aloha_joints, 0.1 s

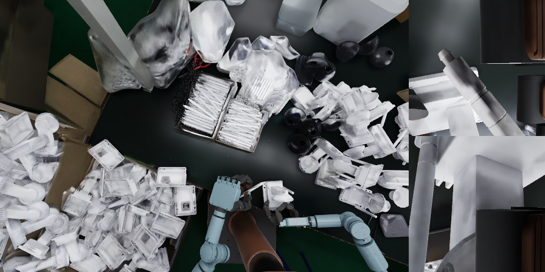R joints 99 -91 59 83 80 -68 28, 268 -78 41, 86 9 -51, -1 -98 -19, 69, tips -73 -65 114, -93 -149 119, -65 -153 116, -14 -81 61, 5 -92 53. L joints -70 -89 -55 113 -125 21 -86, 344 84 177, -27 -69 -67, 93 0 -38, 4, tips -74 91 90, -70 109 105, -41 102 93, -12 82 61, 8 92 54. Camera 499 264 1082, 7 0 -100, 1 -100 0
[-1.213, -1.554, -0.954, 1.966, -2.176, 0.366, -1.508, 0.03, -0.074, 0.091, 0.090, -0.070, 0.109, 0.105, -0.041, 0.102, 0.093, -0.012, 0.082, 0.061, 0.008, 0.092, 0.054, 1.735, -1.588, 1.037, 1.443, 1.397, -1.180, 0.490, 0.47, -0.073, -0.065, 0.114, -0.093, -0.149, 0.119, -0.065, -0.153, 0.116, -0.014, -0.081, 0.061, 0.005, -0.092, 0.053]

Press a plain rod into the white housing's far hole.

[-1.261, -1.591, -0.976, 1.950, -2.062, 0.427, -1.417, 0.02, -0.075, 0.091, 0.090, -0.070, 0.110, 0.105, -0.041, 0.102, 0.093, -0.012, 0.082, 0.061, 0.008, 0.092, 0.054, 1.735, -1.588, 1.037, 1.443, 1.397, -1.180, 0.490, 0.46, -0.073, -0.065, 0.114, -0.093, -0.150, 0.119, -0.065, -0.153, 0.116, -0.014, -0.081, 0.062, 0.005, -0.092, 0.053]
